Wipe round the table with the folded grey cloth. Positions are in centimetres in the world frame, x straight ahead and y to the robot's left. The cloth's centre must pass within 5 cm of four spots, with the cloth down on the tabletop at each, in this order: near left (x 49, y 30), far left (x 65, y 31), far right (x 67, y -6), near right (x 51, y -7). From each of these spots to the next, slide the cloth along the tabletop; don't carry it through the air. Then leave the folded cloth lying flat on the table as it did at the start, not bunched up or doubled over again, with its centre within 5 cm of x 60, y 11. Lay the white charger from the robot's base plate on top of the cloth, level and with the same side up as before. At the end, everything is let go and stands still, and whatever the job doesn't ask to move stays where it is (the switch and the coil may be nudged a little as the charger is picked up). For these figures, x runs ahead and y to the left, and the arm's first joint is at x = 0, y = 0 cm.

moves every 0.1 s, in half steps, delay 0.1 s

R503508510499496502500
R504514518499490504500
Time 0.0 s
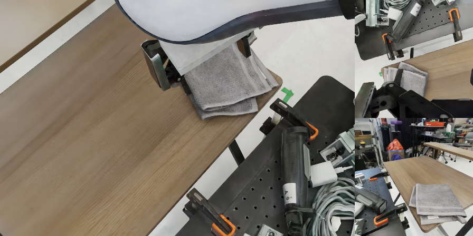C562 R515618330529596495416523451090e591515272

R509536544498478510500
R517556570498466516500
R526580601497454520494
R533594619497444525494
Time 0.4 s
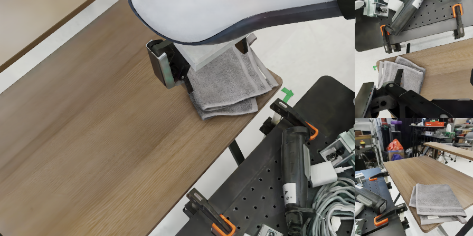C562 R515623335525597496421518442089e591515274

R533602623497438526493
R534602621497434526500
R529594607497434526495
R522588596497434526500
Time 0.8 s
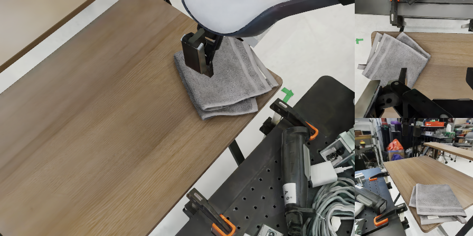C562 R520638353512599500440507420081e589515280

R517594592498448523500
R516602595497462518500
R515608591500478511500
R512610588500488506500
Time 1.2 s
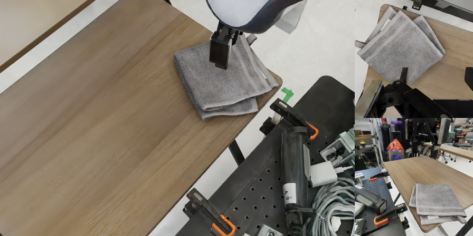C562 R525652366502600500461501408078e584517290

R503588572500494504500
R496566558
R491538541
R490516528
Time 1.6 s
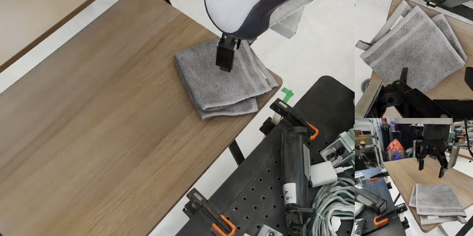C562 R527665374502600499464500407078e577522301

R492502521
R494496517
R494494515
R495496513
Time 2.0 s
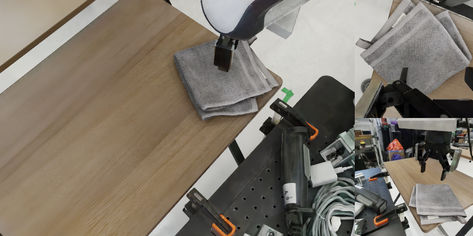C562 R526667375502600499465500406078e575523303

R498496512
R499498508
R500500504
hold
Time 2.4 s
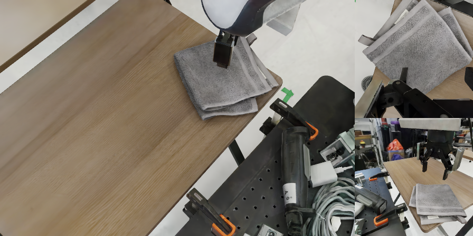C562 R526666377500600500465500406078e576523303

hold
hold
R499514504
R499526508
R496560522501498498500
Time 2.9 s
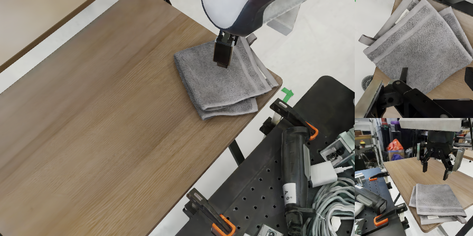C562 R526666377500600500465500406078e575524304

R496592535
R496606539501496498500
R495612541
R497598531
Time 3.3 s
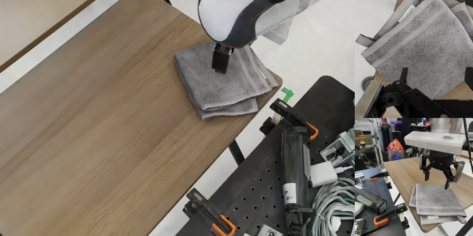C562 R526677380500600501466501406078e570529311

R496580522
R496560511
R495546502
R494528500
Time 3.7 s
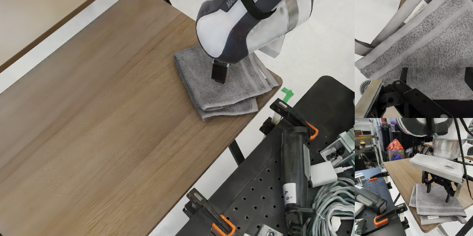C562 R527690383501600501467501406079e565536319

R494514500
R486510486
R477510476
R451510448
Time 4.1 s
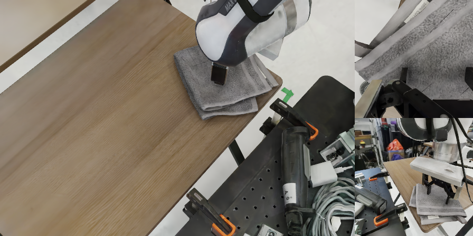C562 R526691384501600501467502406079e564537320

R428510418
R408510391
R397510374
R400508367
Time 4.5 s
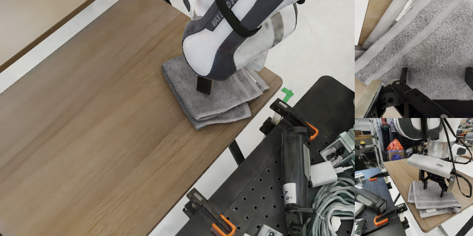C562 R517692376500600502468501405079e561537318

R405506365
R411506367
R415504368
R416504371
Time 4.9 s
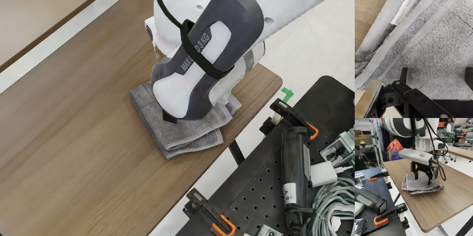C562 R500692359499600501468501405079e554537311

R417504373
R418506376
R417508380
R413508384
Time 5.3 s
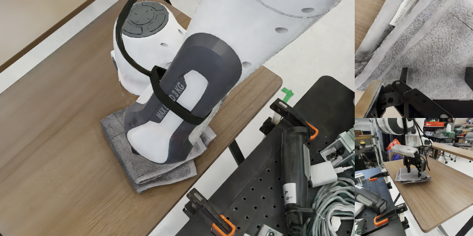C562 R486692341499600501468500405079e548537303

R408508385
R408510387502502494500
R410510386501502492500
R410510386501502492500
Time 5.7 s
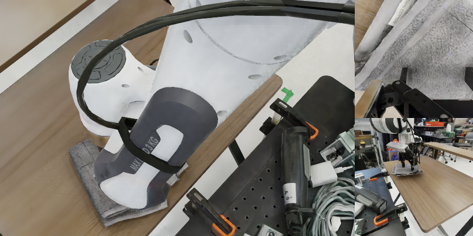C562 R472692325497600501468500405079e542539296

R411510388501504492500
R422510401501504492500
R432510413501504492500
R439510463501504492500
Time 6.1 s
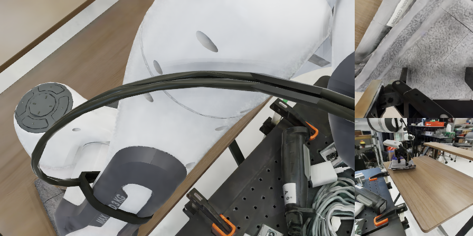C562 R458692309497600501469500405079e536542290

R443512509501504492500
R437512549501504492500
R429514572503504492500
R423514580503502492500
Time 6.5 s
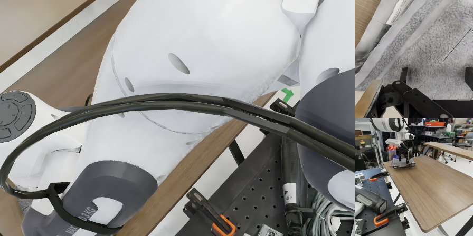C562 R448692309497600501467500405079e533547289

R421516582501500492500
R419516581501498492500
R418514578501498492500
R416514576500498494500
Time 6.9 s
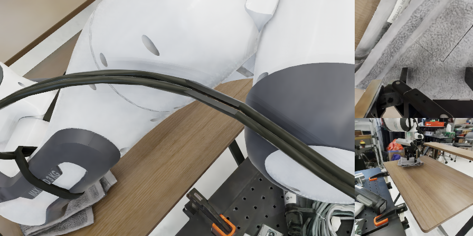C562 R437692322498600502466501406079e528555294

R415514573500498494500
R428512561500498494500
R442510547500498494500
R462510527500498494500
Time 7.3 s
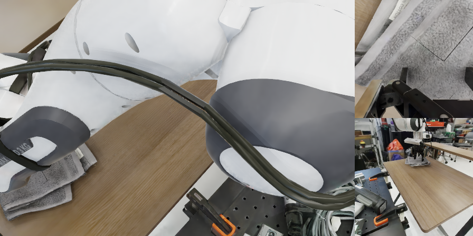C562 R426692333498600502466501406079e524565298

R481510512
R493510502498498495500
R500510496498498493500
R504508495498500493500
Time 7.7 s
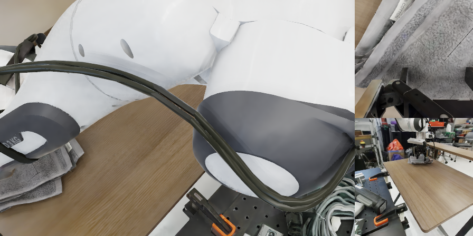C562 R422692335498600502467501406079e523571299

R506508496500500494500
R506508496
R506508496
R506506496
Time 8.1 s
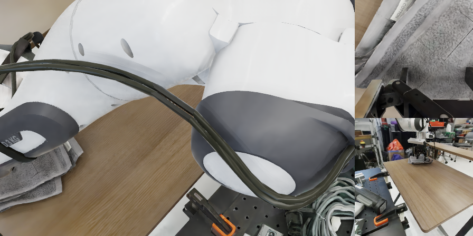C562 R422693336500600502468502405079e522572300

R504506495
R504506495
R504506495
R506506496
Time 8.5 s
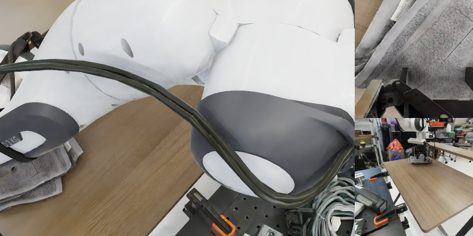C562 R422693336500600502468502405079e522572300

R504506495
R504506495
R506506496
R506506496
R506506496
R513500505496502500500
R522496515
R549496541
R573496568
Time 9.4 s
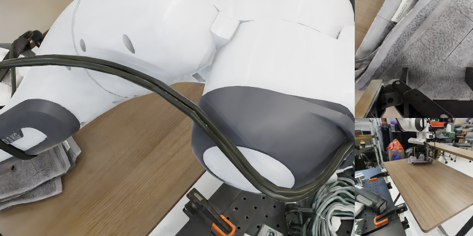C562 R422693336500600501467501406079e523572301

R598496592
R615494604
R621492605
R624492602
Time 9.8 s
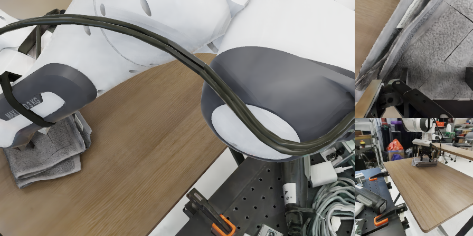C562 R432693350501600500466500406079e527569307

R622492596
R621492594
R620492591
R620492591
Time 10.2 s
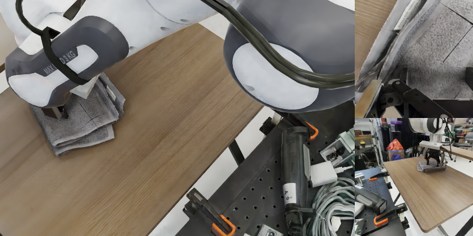C562 R447693366502600499465500406079e533565315

R619492593
R618492595
R618492595
R616492594
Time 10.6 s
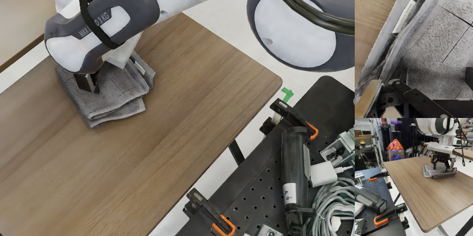C562 R462693381502600499466500406079e539562321

R615492594
R612492595
R600492582
R587492571
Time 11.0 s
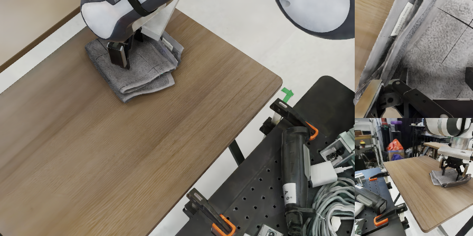C562 R477693397502600499466500406079e546561328

R575490528
R568488489
R581488449
R598488419
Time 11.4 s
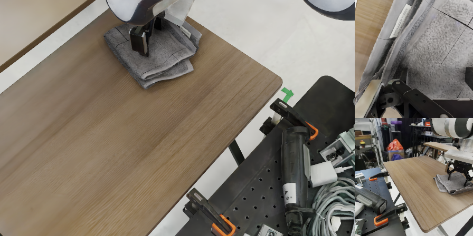C562 R486693403501600499466500406079e551560331

R619486399
R633486387
R639486383
R642486382
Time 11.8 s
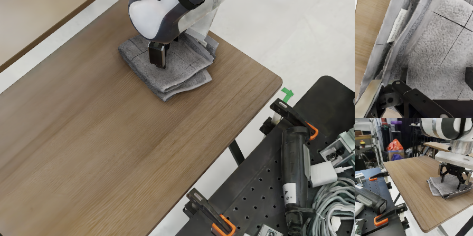C562 R497693394500600500466500406079e555551327

R630486392
R617486403
R560492420
R507498434
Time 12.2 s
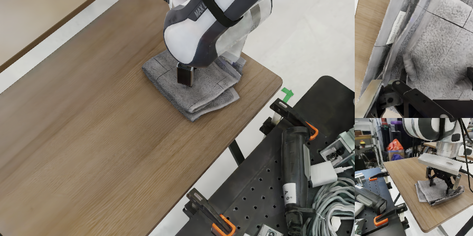C562 R511693382501600499466500406079e560542323

R448498440
R405500441
R377500440
R364502447
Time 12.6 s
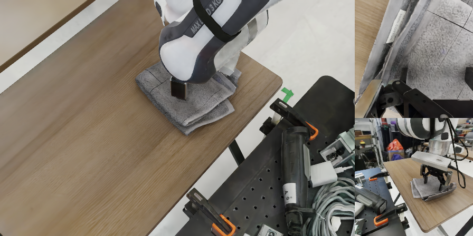C562 R504693374500600499468499405079e558541320

R363502456
R364504464
R370504471
R373504474
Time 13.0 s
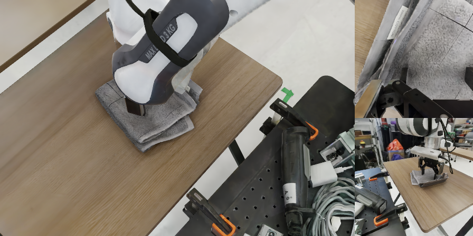C562 R482693365500600499469499405079e549545317

R399502484
R424500491
R460500500
R483498506
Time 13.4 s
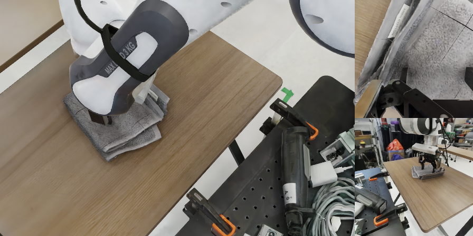C562 R467693361500600499468499405079e543550315

R497498508
R502498507
R502498507
R502498507
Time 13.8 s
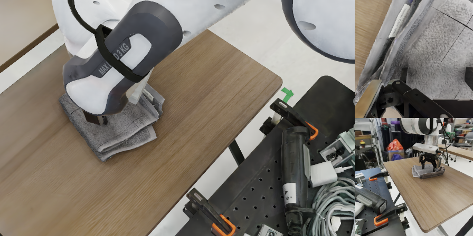C562 R465693361500600499468499405079e542551315

R502498507
R502498505
R502498505
R502498505
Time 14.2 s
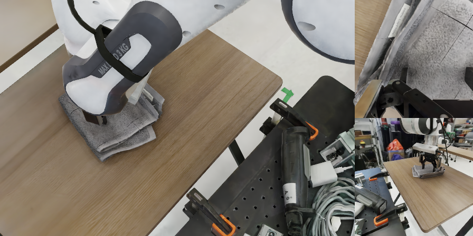C562 R465693361500600499467499406079e542551315

R502498505
R502498505
R503498503
hold
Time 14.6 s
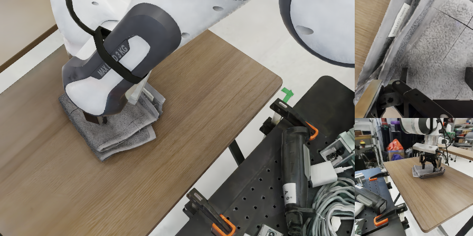C562 R465693361501600500467500406079e541551314

hold
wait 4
R500486500
R500474500
R503436499
